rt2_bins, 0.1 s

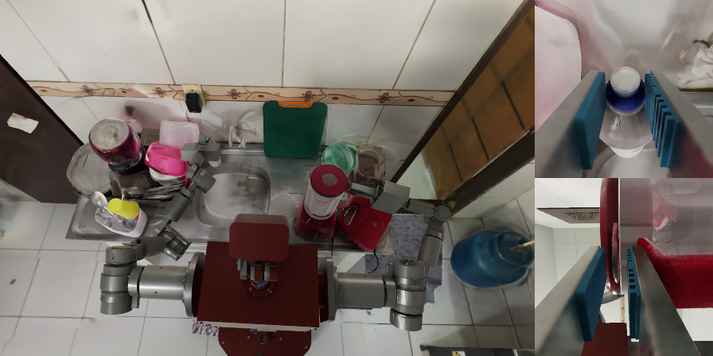R 372 -307 501, 29 96 -1, 0 -1 -100, 13. L 646 279 364, 82 2 -57, 3 -100 0, 24. Camera -125 -25 1508, 46 2 -89, 4 -100 -1

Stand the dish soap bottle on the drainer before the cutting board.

0 126 121 128 128 128 128 214 110 122 130 129 126 124 255
